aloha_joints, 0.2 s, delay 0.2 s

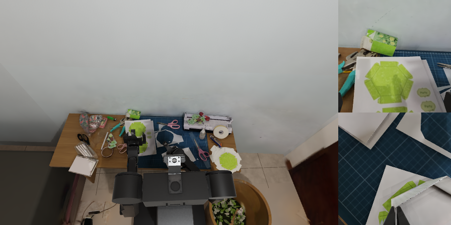R joints -6 9 39 -107 -11 0 76, 327 7 76, 36 33 -87, 67 -74 0, 2. L joints -2 -6 1 113 5 1 -42, 442 232 187, 93 2 -36, 1 -100 -1, 99. Camera -197 48 1354, 57 -4 -82, -4 -100 2
[-0.034, -0.097, 0.020, 1.970, 0.082, 0.026, -0.739, 0.99, -0.104, 0.151, 0.685, -1.860, -0.199, 0.004, 1.326, 0.02]

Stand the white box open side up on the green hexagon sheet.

[-0.034, -0.097, 0.020, 1.970, 0.082, 0.026, -0.739, 0.99, -0.105, 0.132, 0.708, -1.803, -0.184, 0.006, 1.268, 0.00]
